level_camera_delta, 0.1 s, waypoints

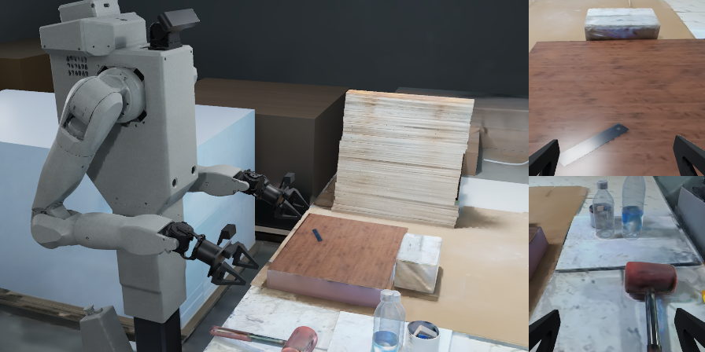R -42 759 1335, 89 33 -32, -34 2 -94, 89. L 128 781 1788, 86 38 -34, -36 0 -93, 89. Base. Camera 935, 0 34 94, 100 0 0

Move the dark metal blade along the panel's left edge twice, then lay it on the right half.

L500500500 B507487500
